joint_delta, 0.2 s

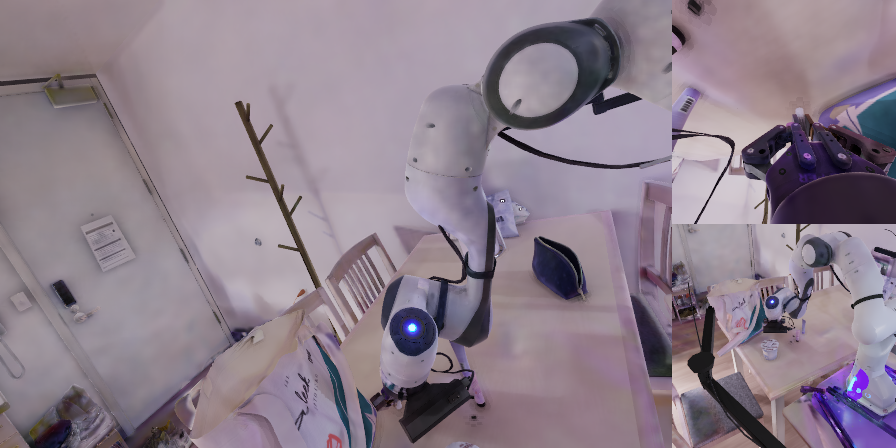R joints 2 43 0 -110 -98 158 131, 656 11 46, 48 -35 -80, 59 81 0, 16. Camera 272 528 624, 55 -80 -23, -81 -46 -36

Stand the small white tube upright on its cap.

R504521497514465501531485
